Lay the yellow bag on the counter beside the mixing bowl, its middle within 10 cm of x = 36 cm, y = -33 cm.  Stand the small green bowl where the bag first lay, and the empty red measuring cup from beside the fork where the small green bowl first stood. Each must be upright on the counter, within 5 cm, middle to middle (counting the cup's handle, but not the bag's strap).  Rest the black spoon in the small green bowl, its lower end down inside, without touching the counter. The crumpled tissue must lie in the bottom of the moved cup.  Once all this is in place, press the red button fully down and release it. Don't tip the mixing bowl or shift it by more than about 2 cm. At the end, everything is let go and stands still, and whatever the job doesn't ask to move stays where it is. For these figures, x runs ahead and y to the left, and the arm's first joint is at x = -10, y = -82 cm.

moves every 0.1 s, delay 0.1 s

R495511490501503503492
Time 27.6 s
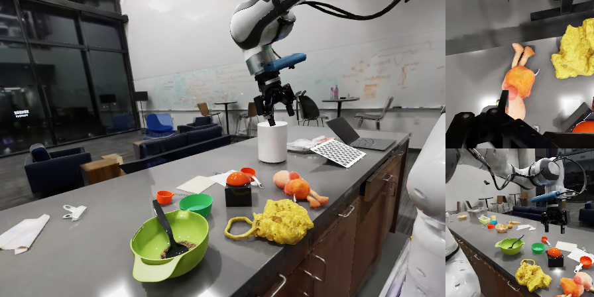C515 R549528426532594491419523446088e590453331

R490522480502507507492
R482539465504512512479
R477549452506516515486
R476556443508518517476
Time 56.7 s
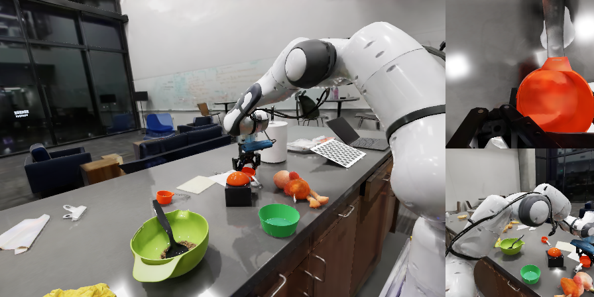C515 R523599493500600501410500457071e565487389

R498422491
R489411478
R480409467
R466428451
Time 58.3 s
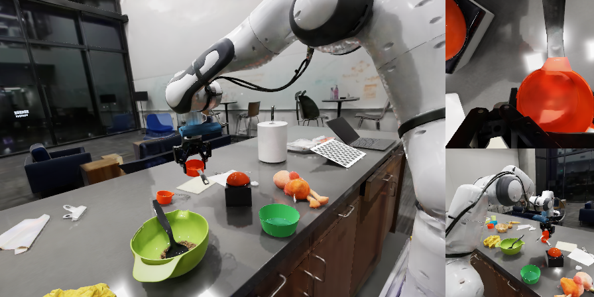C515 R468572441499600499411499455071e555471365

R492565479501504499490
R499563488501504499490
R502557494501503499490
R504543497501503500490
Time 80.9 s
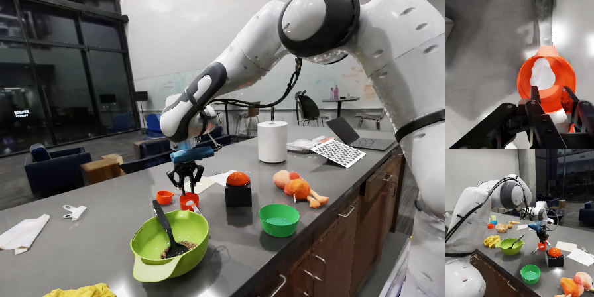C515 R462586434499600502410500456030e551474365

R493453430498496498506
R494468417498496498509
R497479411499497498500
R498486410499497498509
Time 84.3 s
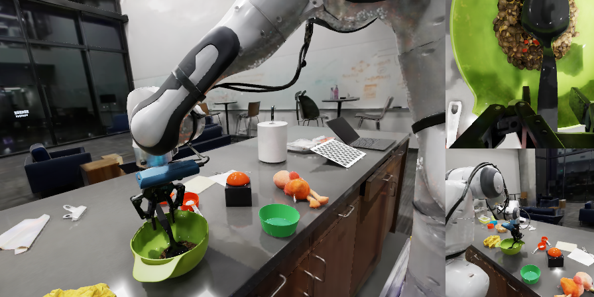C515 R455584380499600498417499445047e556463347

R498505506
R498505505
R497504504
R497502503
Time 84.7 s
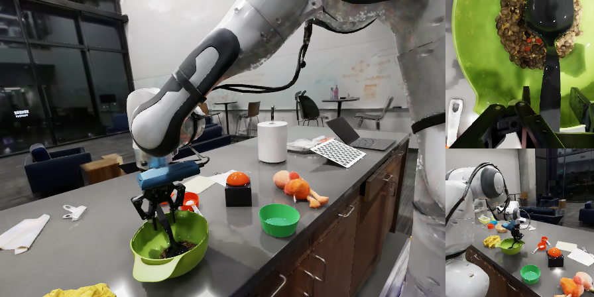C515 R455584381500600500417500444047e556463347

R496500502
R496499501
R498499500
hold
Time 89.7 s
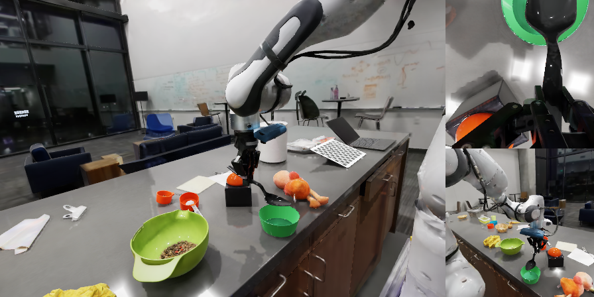C515 R516571412500600500440500420022e588453332

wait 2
R501511500
R501522500
R501531500
R500537501
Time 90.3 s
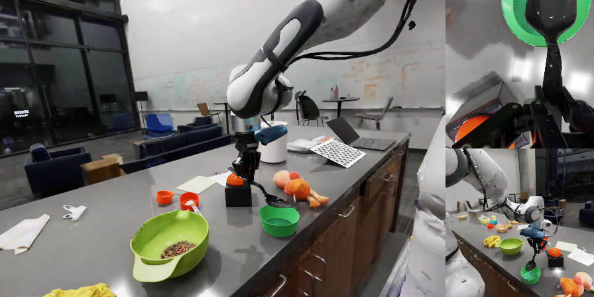C515 R517574412500600500440500420022e587453332

R499537502
R498535503
R498530503
R498526503
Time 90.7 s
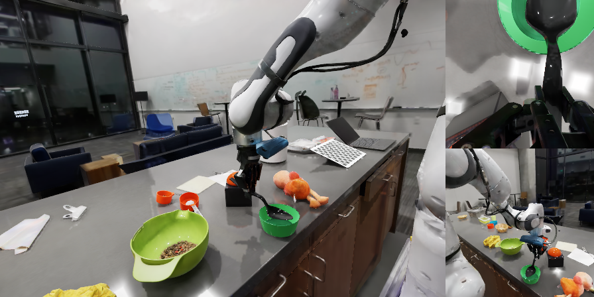C515 R517583411500600500439500420022e584453336

R498518503
R498511503
R497506503
R497504503
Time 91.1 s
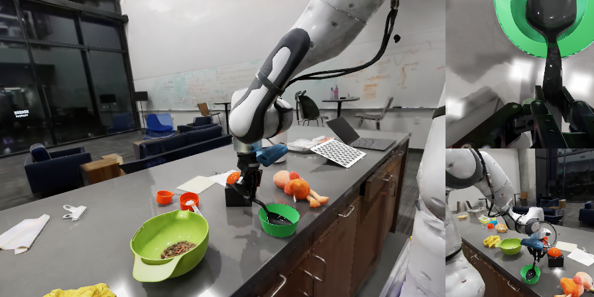C515 R517588411501600500439500420022e581454339

R498502503500500501521
R498501502500500500521
R498501502500500500521
R498500501500500500513
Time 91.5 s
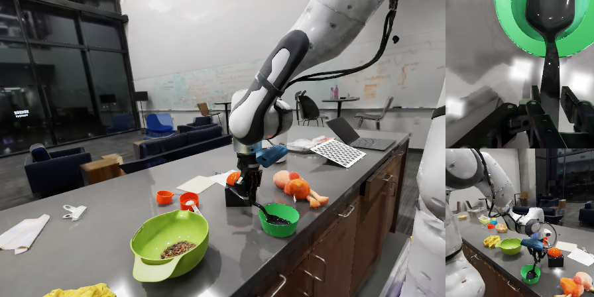C515 R517588412500600500439500420039e581454339

R498500501
hold
hold
hold
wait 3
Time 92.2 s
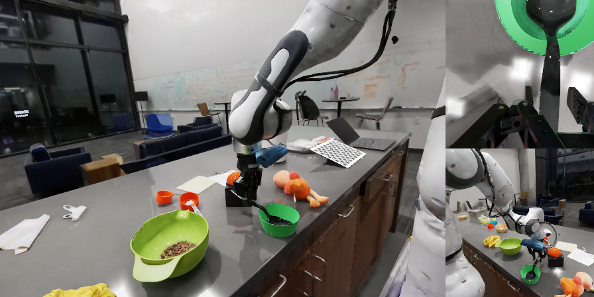C515 R517588412500600500439500420043e581454339

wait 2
R500487499
R500474499
R499456507499500500494
R499441513499500500494
R496440530499500500483
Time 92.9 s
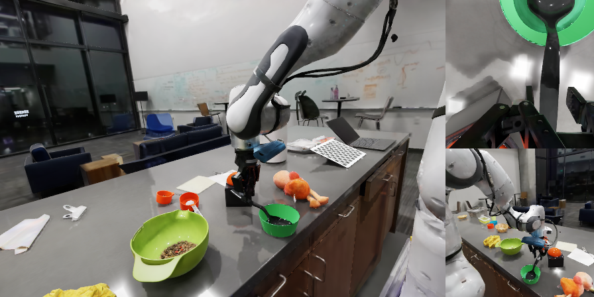C515 R515583414500600501439500420039e581454339

R494447545499500500488
R493464559499500499476
R490479567498500498485
R489493566497499498477
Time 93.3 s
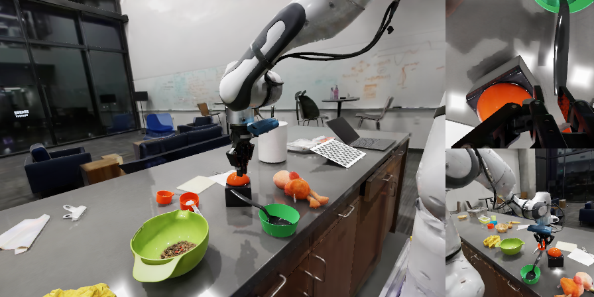C515 R512566429498600503438501421013e581455341

R488502561497499498487
R491505542496499498491
R494504523496499498500
R497500508496499499500
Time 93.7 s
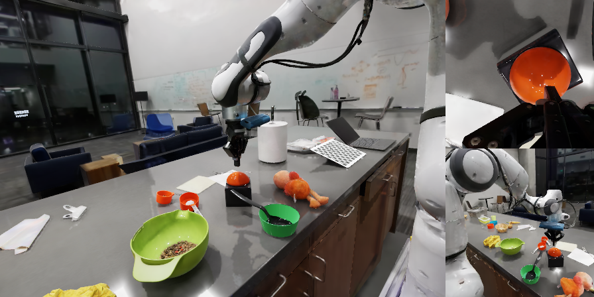C515 R509567444500600503438502421000e574458350

R499496501497499500500
R501494498
R502495496
R502496497
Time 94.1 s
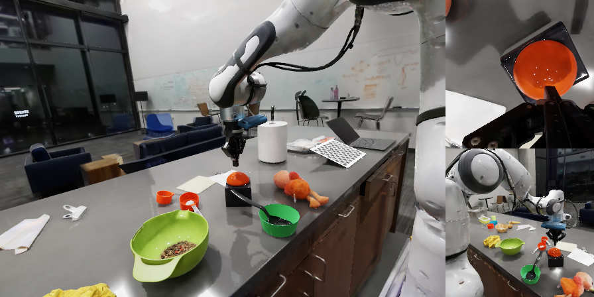C515 R508567445501600501439501421000e573459352

R502497497
R502498498
R502499498
R501499499
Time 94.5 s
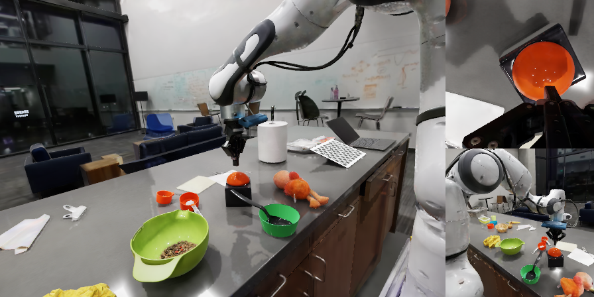C515 R508567445500600500439500421000e573459352

hold
hold
hold
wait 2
R501501498
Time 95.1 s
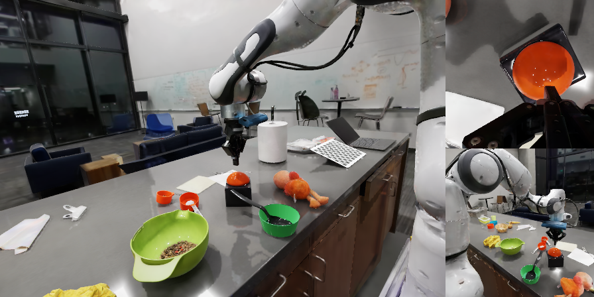C515 R509566445500600500439500421000e573459352

R501501498
R501501498
R501501498
hold
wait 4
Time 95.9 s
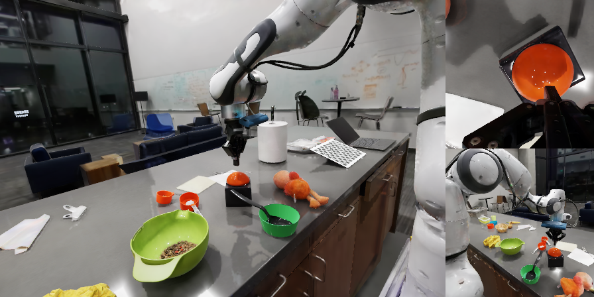C515 R509566444500600500439500421000e573458352

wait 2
R499507500
R499513499
R499518500
R498520502
R498521503
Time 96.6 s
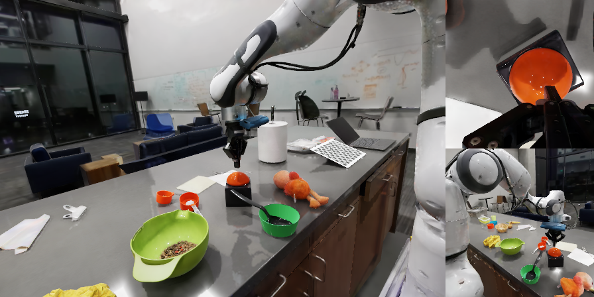C515 R510569443501600499439500420000e573458352

R497522504
R497522505
R496522505
R496522505
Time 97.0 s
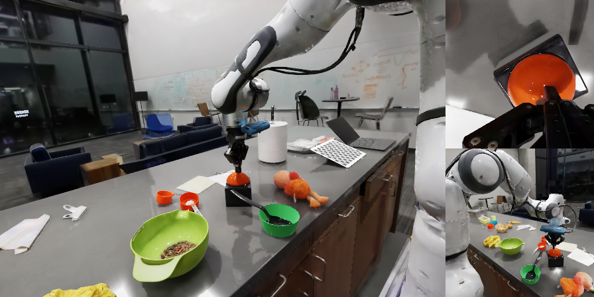C515 R510573442501600499439500421000e573459352

R497523504
R497521504
R497521503
R498521503
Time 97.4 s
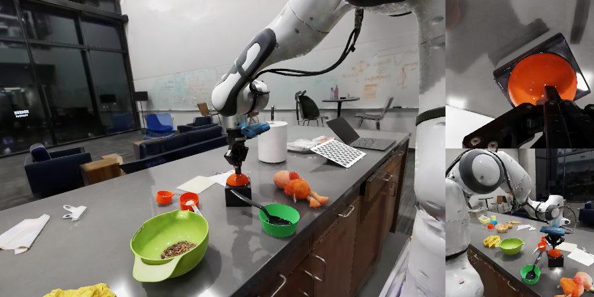C515 R510574442500600500439500421000e572459352

R498521502
R498521502
R498521502
R498521502
R498521502
R497508503
R496495504
R496480505500500500534
R495464506500500500534
R496453505500500500540
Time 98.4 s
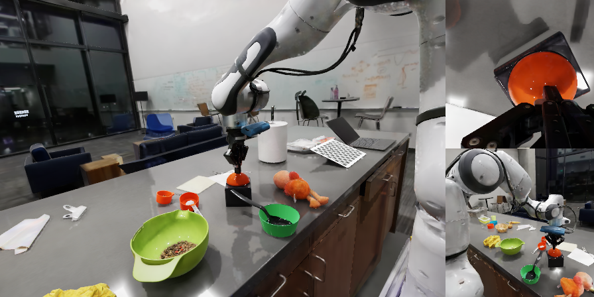C515 R510571443500600500439500421012e573458351

R497448504500500499540
R498462503499500499540
R499477503499500499540
R499492504499500498540
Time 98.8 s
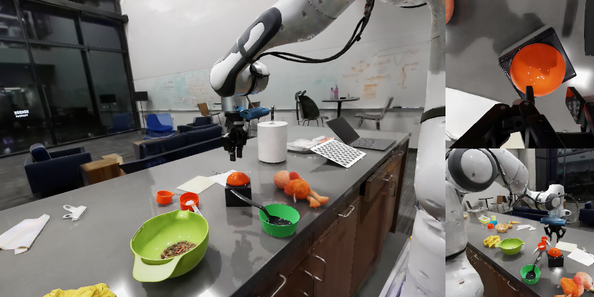C515 R509558443499600501439500420050e576457348

R499500505499501498538
R498501505499501498529
R498501506500501498519
R498501506500501499510
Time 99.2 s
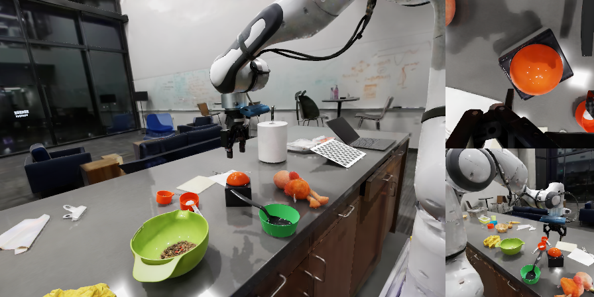C515 R509558442499600500439499420082e576457348

R498501506
R499501505
R500501503
R501500502
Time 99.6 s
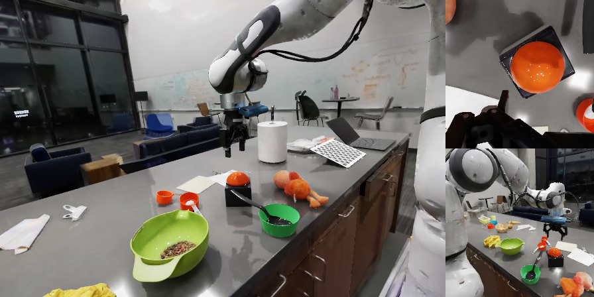C515 R508558444499600500439499421088e575457349

hold
R502499500
R502499500
hold
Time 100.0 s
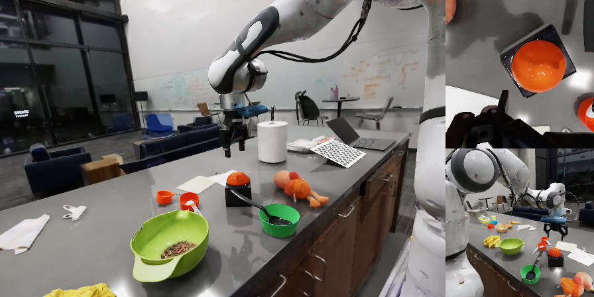C515 R508558444500600500439500421088e575457349

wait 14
R501501498
hold
hold
hold
hold
